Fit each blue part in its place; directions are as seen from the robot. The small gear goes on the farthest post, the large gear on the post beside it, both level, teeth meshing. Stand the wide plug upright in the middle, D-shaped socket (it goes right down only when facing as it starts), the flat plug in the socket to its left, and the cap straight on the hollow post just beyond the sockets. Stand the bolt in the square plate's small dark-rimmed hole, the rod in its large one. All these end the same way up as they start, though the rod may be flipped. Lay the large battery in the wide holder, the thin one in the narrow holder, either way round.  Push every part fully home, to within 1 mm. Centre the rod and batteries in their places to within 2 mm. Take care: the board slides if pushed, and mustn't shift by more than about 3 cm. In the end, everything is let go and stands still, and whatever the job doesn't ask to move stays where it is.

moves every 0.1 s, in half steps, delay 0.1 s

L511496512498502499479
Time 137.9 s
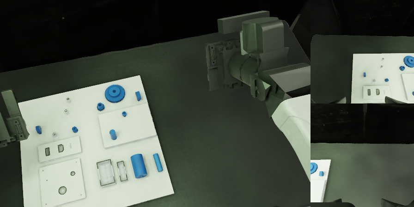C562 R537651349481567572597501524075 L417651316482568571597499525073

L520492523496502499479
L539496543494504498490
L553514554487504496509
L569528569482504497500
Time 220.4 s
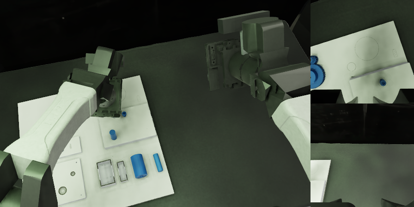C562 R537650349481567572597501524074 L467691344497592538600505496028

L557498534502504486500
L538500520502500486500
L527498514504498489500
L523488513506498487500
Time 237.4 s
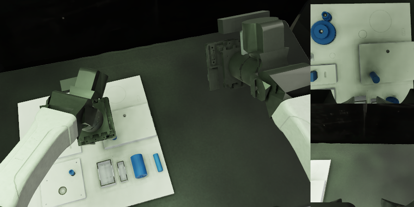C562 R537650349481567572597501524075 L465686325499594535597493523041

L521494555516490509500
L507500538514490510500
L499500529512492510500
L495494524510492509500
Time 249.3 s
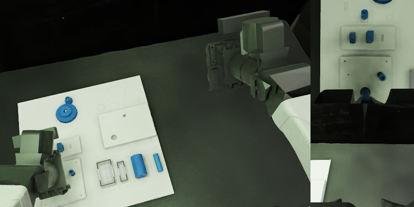C562 R537650349481567572597501524075 L436696293489594533596501528013

hold
L499500496
L499502496
hold
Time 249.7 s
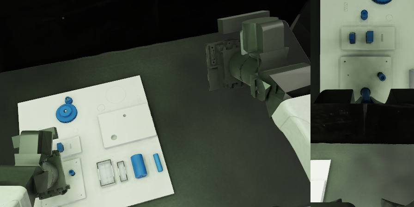C562 R537650349481567572597501524075 L436696293490593534596500527013

hold
hold
hold
hold
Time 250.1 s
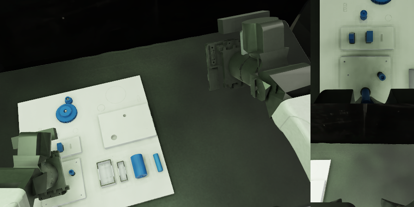C562 R537650349481567572597501524075 L436696293491593535596500526013

L501498498500500500540
L500496500500500500540
L499450510523500501534
L499404523546500499513
L515408519530500499500
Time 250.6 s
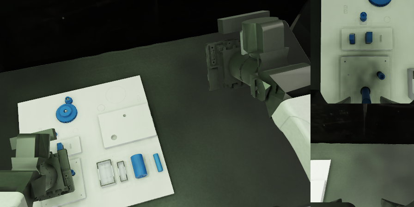C562 R537650349481567572597501524075 L436688294491588547597496526053

L531440509499500496500
L557472518478500495500
L582474533479498494500
L604476549481494492500
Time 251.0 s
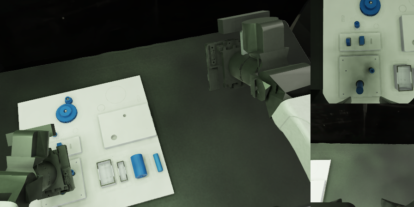C562 R537650349481567572597501524075 L443684293494593537598497522053

L619480555483490493500
L632484561490488493500
L638488561494486492500
L631494557499484491500
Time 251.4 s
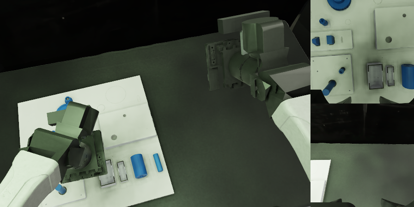C562 R537650349481567572597501524075 L465684301498597526598497521053

L622500552499484491500
L606508545498486493500
L595512539500488494500
L573520528499490496500
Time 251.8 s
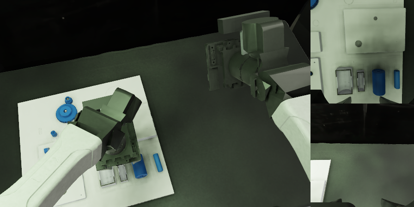C562 R537650349481567572597501524075 L479687307499597523597495524053

L558524524501492496500
L540522520503492497500
L530516518503494497500
L523508513503496497500
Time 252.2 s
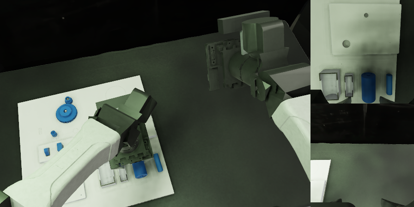C562 R537650349481567572597501524075 L484691308499597522596495527053

L520506508
L519506506
L517506505
L517506505
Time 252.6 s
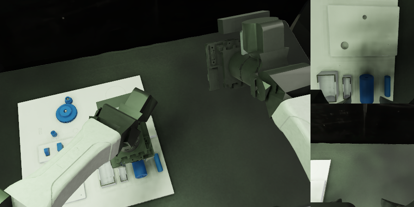C562 R537650349481567572597501524075 L484691309500597523596494527053

L517506505
L517502505
L513496506
L510492509
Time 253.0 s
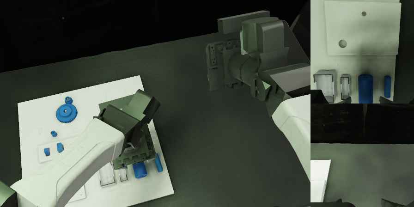C562 R537650349481567572597501524075 L485692309499598522596495528053

L506492508
L503496505
hold
hold
